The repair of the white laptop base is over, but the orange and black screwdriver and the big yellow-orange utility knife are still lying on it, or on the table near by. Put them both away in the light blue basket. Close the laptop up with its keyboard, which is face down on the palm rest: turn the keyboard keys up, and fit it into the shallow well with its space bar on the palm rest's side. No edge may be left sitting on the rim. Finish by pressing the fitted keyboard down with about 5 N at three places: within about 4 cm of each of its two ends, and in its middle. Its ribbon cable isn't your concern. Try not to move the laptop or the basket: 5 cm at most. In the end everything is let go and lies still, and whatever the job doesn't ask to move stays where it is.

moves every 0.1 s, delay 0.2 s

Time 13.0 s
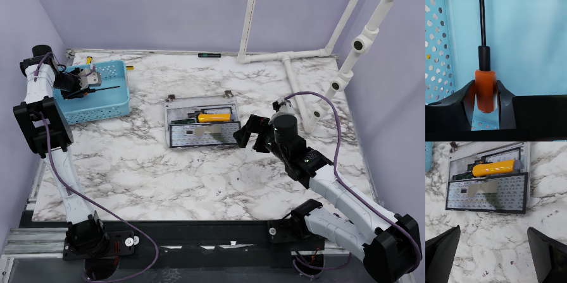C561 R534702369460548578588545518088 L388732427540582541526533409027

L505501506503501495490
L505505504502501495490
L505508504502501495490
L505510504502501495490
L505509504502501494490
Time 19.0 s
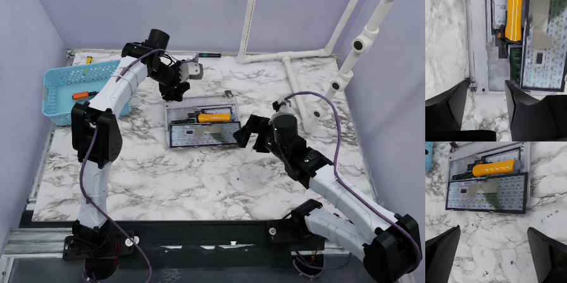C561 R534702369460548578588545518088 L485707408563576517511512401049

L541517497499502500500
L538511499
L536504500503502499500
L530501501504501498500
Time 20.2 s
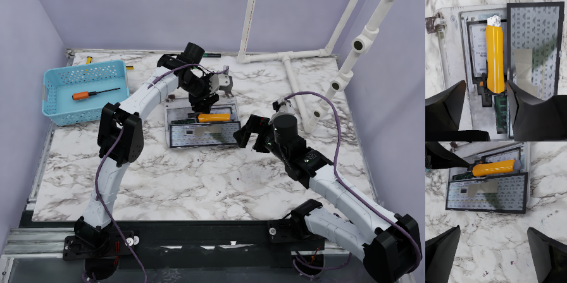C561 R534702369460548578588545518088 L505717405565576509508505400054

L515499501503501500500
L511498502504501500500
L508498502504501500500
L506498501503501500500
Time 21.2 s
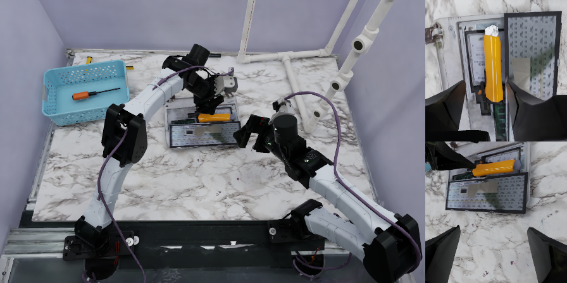C561 R534702369460548578588545518088 L510717405565575509506506400054

L498500500
L497501499
L497501498
L497500498
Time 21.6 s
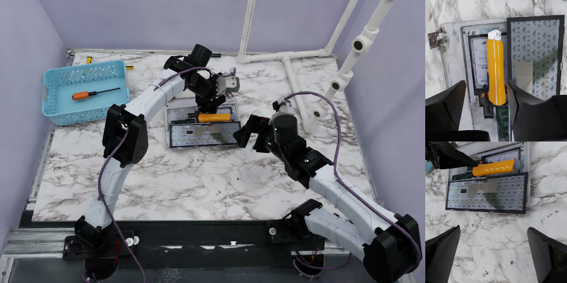C561 R534702369460548578588545518088 L511717405566575511506509401054

L498497499
L498496499
L499496500
L498496500
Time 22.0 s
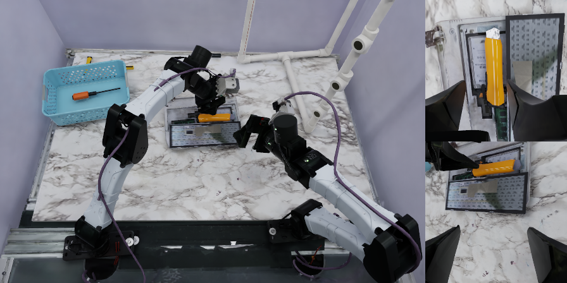C561 R534702369460548578588545518088 L510718405565575510507508401054

L499495500
L499495500
L500506500499500501500
L501515500497499502500
L502521501495499502500
L501522501495498502500
L501527501495499503500
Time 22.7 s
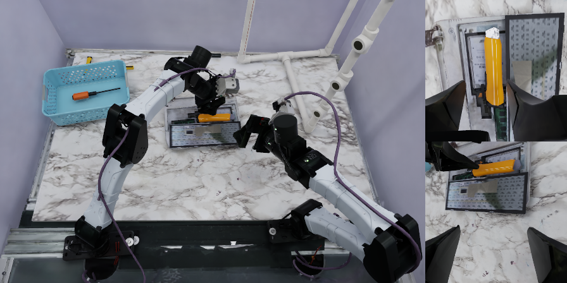C561 R534702369460548578588545518088 L510718405565575510507507401054

L501530501495499503500
L501532502495499503500
L502531502495499503500
L502530502495500503500
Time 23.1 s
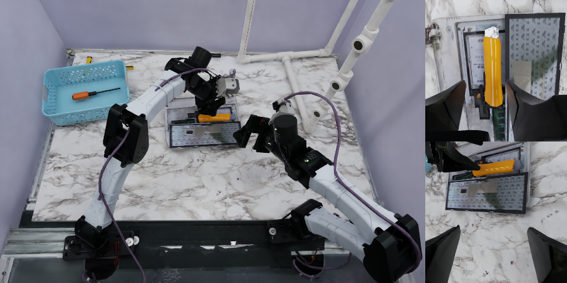C561 R534702369460548578588545518088 L510721405564576509508505400054

L502529502496500503500
L502527503496500503500
L501525502497500502500
L502521502497500502500
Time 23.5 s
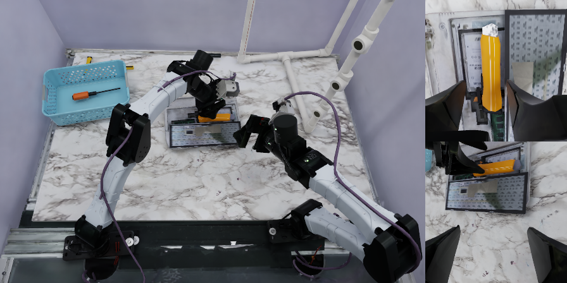C561 R534702369460548578588545518088 L510725405563577507509502400054

L501519501497500502500
L501519501497500502500
L501519501497500502500
L501519501498500502500
L501518501
L501516501
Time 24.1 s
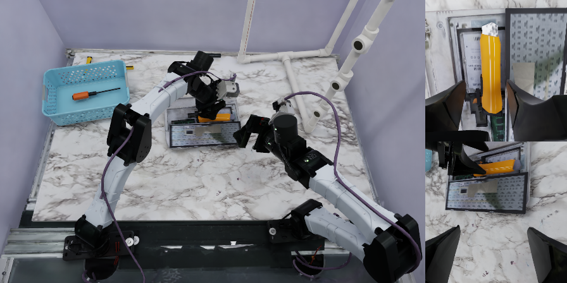C561 R534702369460548578588545518088 L510726405563578507509502400054

L502510501
L502502501
L502496501
L502497500
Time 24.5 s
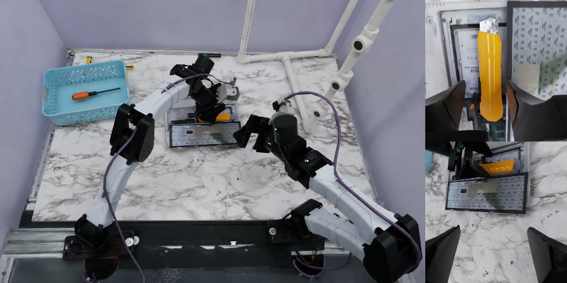C561 R534702369460548578588545518088 L510731405561579505509500400054

L502497500
L501497500
L501498500
L501498500
L501498499
L501498499
L501498499
L501498500
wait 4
L500498500500500500482
L500498500500500500482
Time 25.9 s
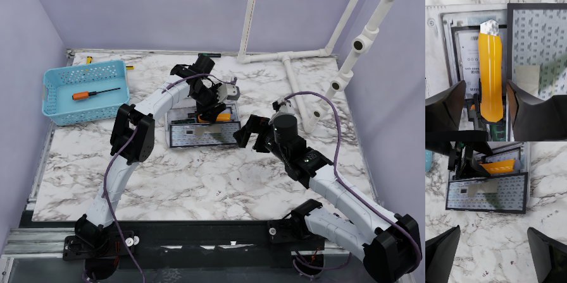C561 R534702369460548578588545518088 L510731405561579505509500400054

L500498500500500500487
hold
hold
hold
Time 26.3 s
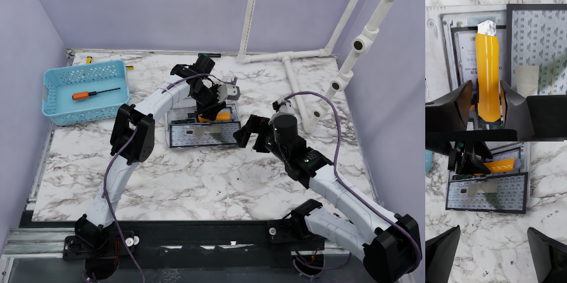C561 R534702369460548578588545518088 L511731405561579505509500400036

hold
L499504500
L499507500
L499510500498500501500
L499510500
L499509500
L498512499
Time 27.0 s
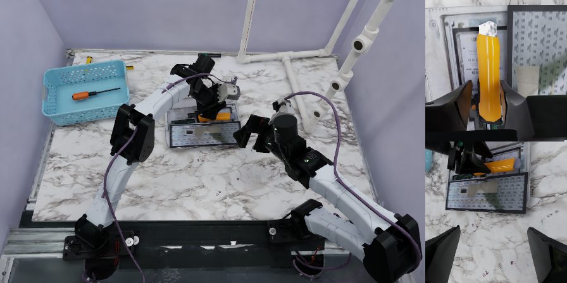C561 R534702369460548578588545518088 L511730405562578506509501400036

L497515497497500502500
L497515497497500502481
L497515497497500502481
L497515497497500501486
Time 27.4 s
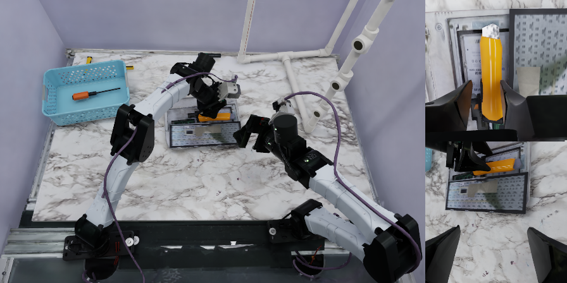C561 R534702369460548578588545518088 L511729406562578507509501400031

L497513497
L497513498
L497513498
L497513498
L498513497
L499512497
L498512497
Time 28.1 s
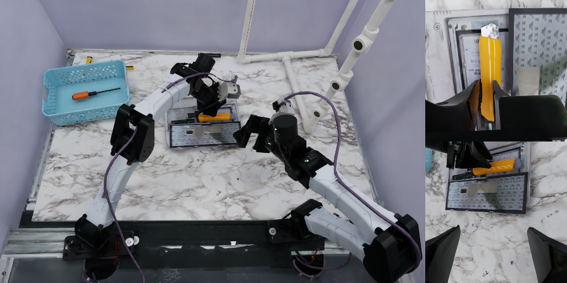C561 R534702369460548578588545518088 L511729406562578506509501400018

L497512498
L497512498
L497513498
L497512498
L498512498
L498512498
L497512498
L497512498
L497512498
L498505498
L498498497
L497498498
L497498498
L497499498498500502521
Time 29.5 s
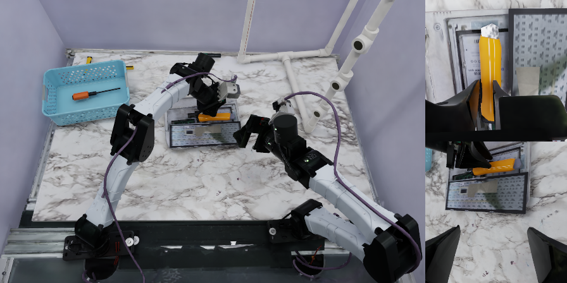C561 R534702369460548578588545518088 L511729406563578506508500400018

L498499498499500502521
L497499497499500502516
L498495499
L499493500
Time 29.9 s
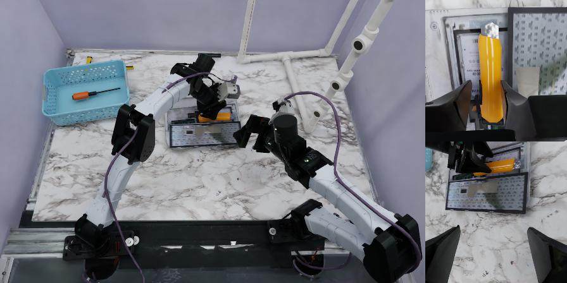C561 R534702369460548578588545518088 L511731405562578504509498400038

L501491501
L503487503503500498500
L504490504503500498500
L504493504503500498500
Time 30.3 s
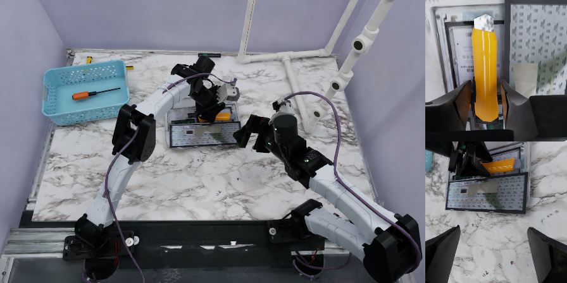C561 R534702369460548578588545518088 L510732404559580502509496400038

L504495504503500498500
L503498504503500498500
L504501504503501498500
L503503503502501498500
L502504501
L502504500
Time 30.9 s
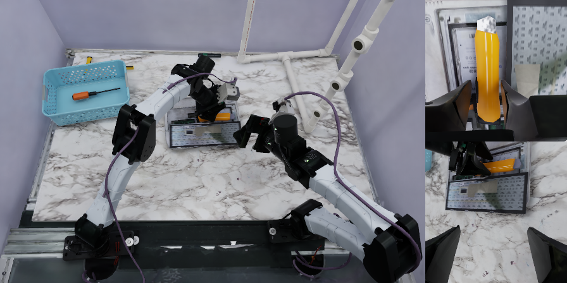C561 R534702369460548578588545518088 L510732405560580504509498400038

L502504500
L502504500
L502504501
L502502500
L502499500
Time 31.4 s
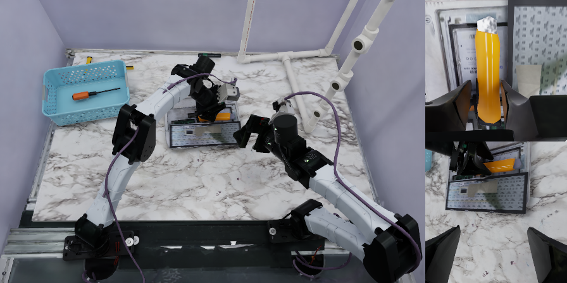C561 R534702369460548578588545518088 L510733405560580504509498400039

L502499500
L502499500
L502499500
L502499500
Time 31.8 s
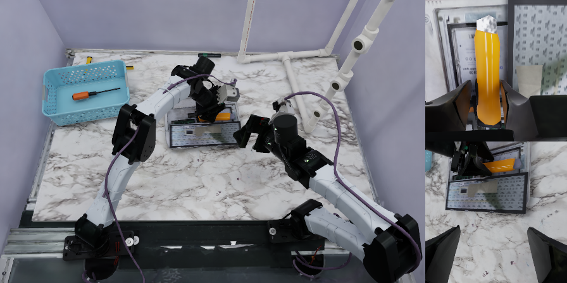C561 R534702369460548578588545518088 L510733405560580504509498400039

hold
hold
hold
hold
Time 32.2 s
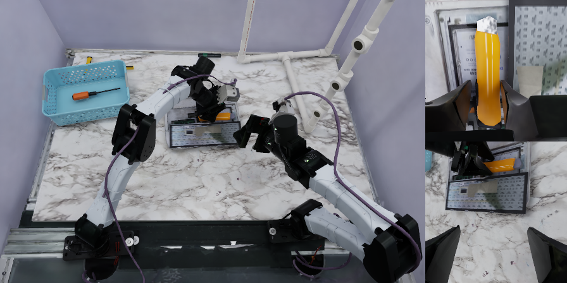C561 R534702369460548578588545518088 L510733405561579504509499400039

hold
hold
L499499499500500500478
L499499499500500500478
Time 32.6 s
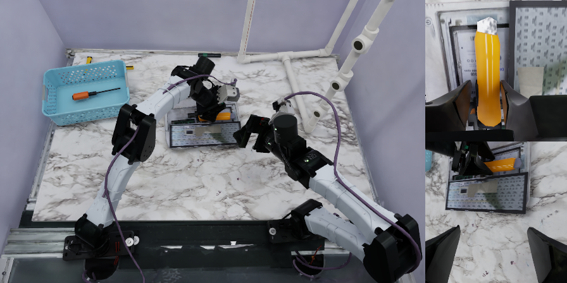C561 R534702369460548578588545518088 L511733405561579504508499400039

L499499499500499500484
L499499499500499500486
L499499499500499500486
L499499499500500501486
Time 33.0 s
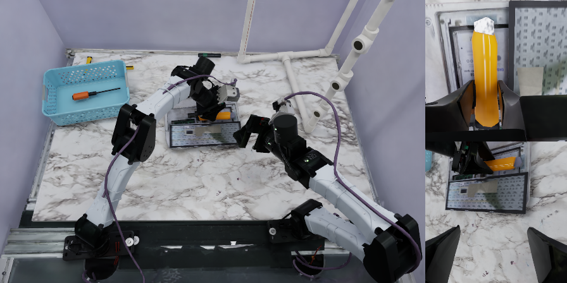C561 R534702369460548578588545518088 L511733405561579504508499400032

hold
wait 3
L499480499
L499462499500500500490
L499439499504500497490
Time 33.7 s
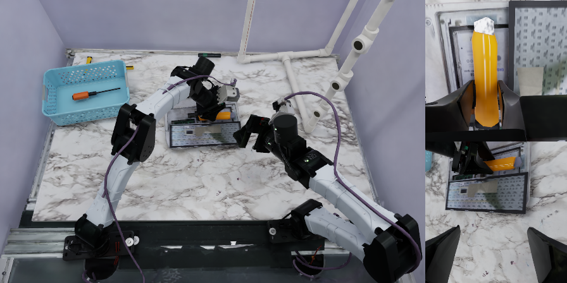C561 R534702369460548578588545518088 L510733405561579504508499400032

L499427500509500494490
L493428495509499493490
L490419495512499492490
L480424499513498492490
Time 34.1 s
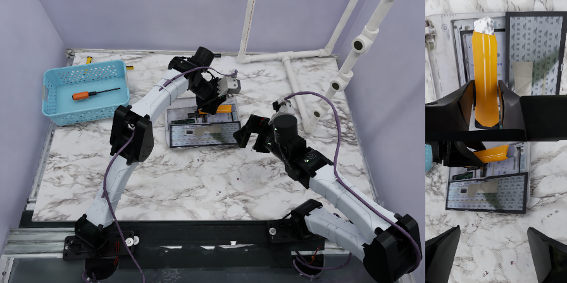C561 R534702369460548578588545518088 L510718404563577507508502400032

L470435504513498493490
L461459508510497496490
L453476516509496498490
L453486518508495499490
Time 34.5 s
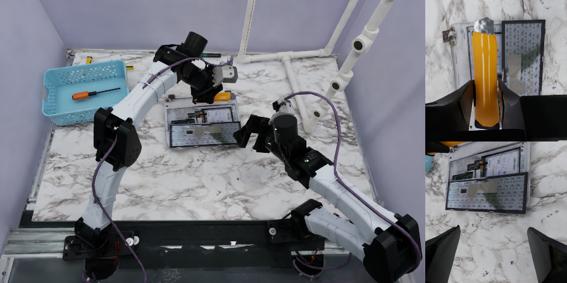C561 R534702369460548578588545518088 L505698401567573516510512401032

L455489518509496499490
L457487517510497499490
L456484518512497499490
L467483517511498499490
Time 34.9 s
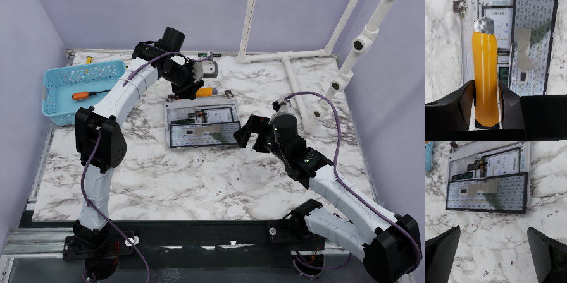C561 R534702369460548578588545518088 L489699404564574520515514402032

L465484517511498499490
L464486517511498499490
L457489516510497500490
L463488515509497499490
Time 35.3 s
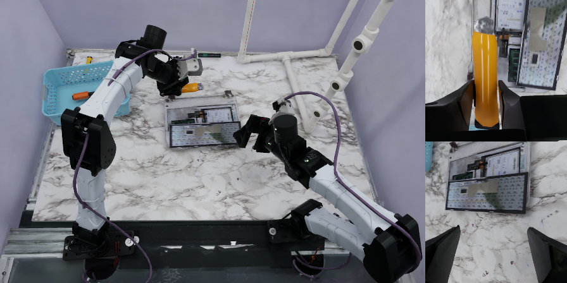C561 R534702369460548578588545518088 L479697407562574526518519403032

L463486516510497499490
L464486515510498500490
L458488514510498500490
L465487514509498500490
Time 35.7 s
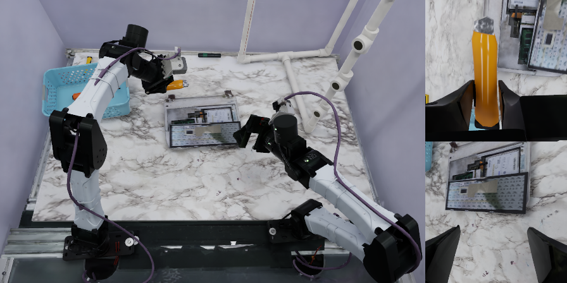C561 R534702369460548578588545518088 L467697409559574531522523405032

L462488513509498500490
L463488513510498500490
L457489513510498500490
L464488512509498500490
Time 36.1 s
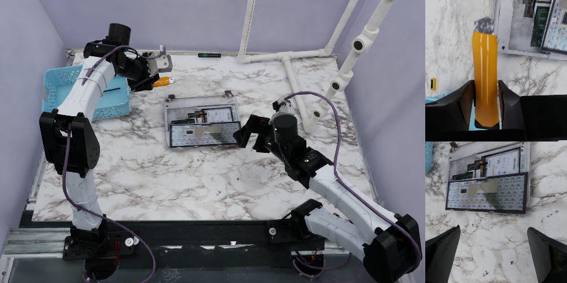C561 R534702369460548578588545518088 L455697412556574536524527407032

L462487514510498500490
L463487514510498500490
L458488514510498501490
L465488512509498500490
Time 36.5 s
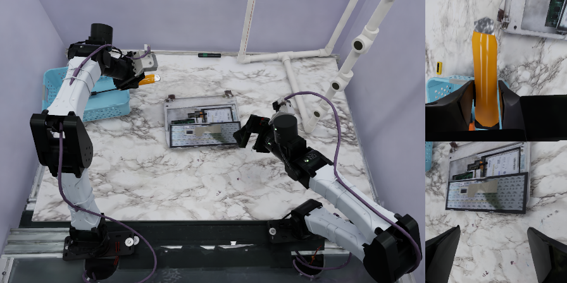C561 R534702369460548578588545518088 L444697414554574541527531409032

L462488512509498501490
L462488513510498501490
L457489514510498501490
L463489513509498501490
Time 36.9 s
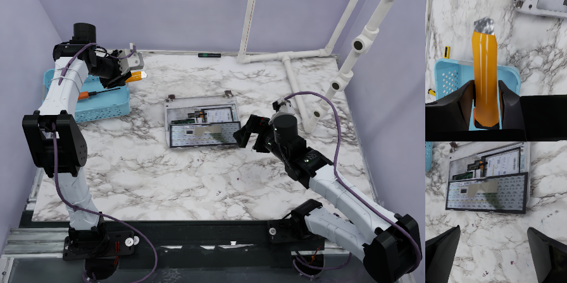C561 R534702369460548578588545518088 L432697416550573546530535411032

L462493514508498501490
L463496516507499501490
L462498518507499501490
L459509519504498500490
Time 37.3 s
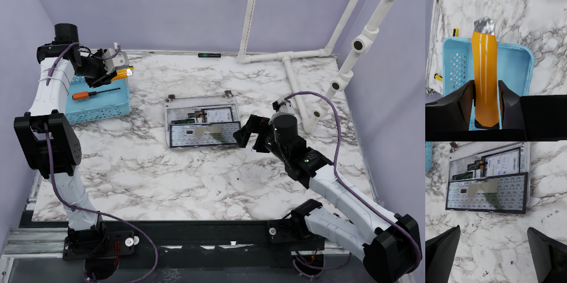C561 R534702369460548578588545518088 L421696417547572550533539414032

L459521518499497500490
L470522515
L479530513494500498490
L485535509491500497490
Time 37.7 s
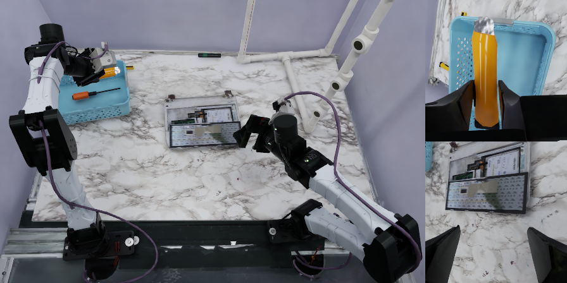C561 R534702369460548578588545518088 L409700421544573552535539415032

L487534509490500497490
L489541507488500497490
L491545503485500496490
L492546502485500497490
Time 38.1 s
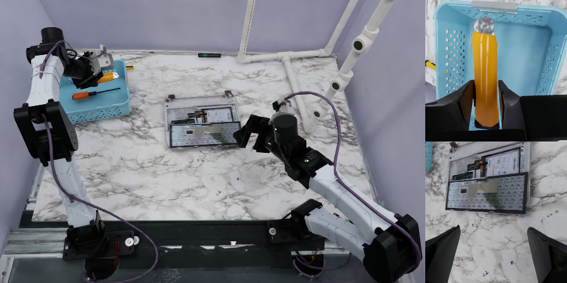C561 R534702369460548578588545518088 L407711423546577544536530411032

L493537501487499497490
L494535497488499498490
L494529497490499498490
L494526499492499499490
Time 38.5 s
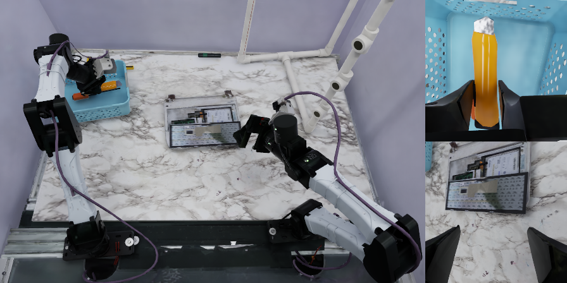C561 R534702369460548578588545518088 L407723425548581534536517408032

L493526499492499499490
L493524498493499500490
L494518498494499500490
L494515497496499500490
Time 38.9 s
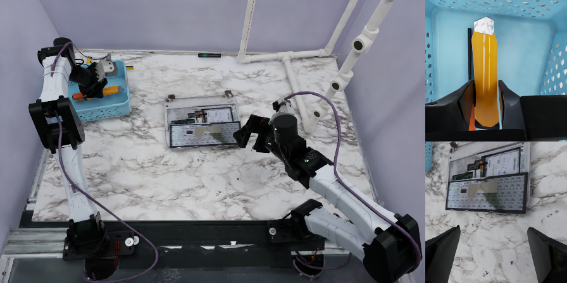C561 R534702369460548578588545518088 L407729425550582529536511407032

L494513499
L494514499
L494517499
L494520499
